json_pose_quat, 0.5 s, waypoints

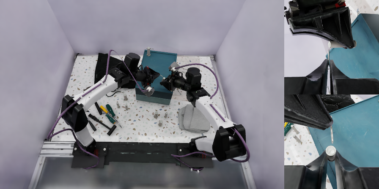R 333 -111 234, 54 80 -25, 83 -56 -3, 13. L 337 -81 286, 9 -91 -41, -29 37 -88, 2. Camera -184 -15 979, 50 2 -87, 2 -100 -1
{"right": {"position": [0.333, -0.111, 0.234], "rotation": [0.297, -0.704, -0.361, -0.534], "gripper": 0.013}, "left": {"position": [0.337, -0.081, 0.286], "rotation": [0.041, 0.146, -0.828, 0.540], "gripper": 0.002}}

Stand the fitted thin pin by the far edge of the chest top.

{"right": {"position": [0.335, -0.113, 0.235], "rotation": [0.294, -0.706, -0.358, -0.535], "gripper": 0.000}, "left": {"position": [0.333, -0.084, 0.282], "rotation": [0.049, 0.149, -0.829, 0.537], "gripper": 0.000}}
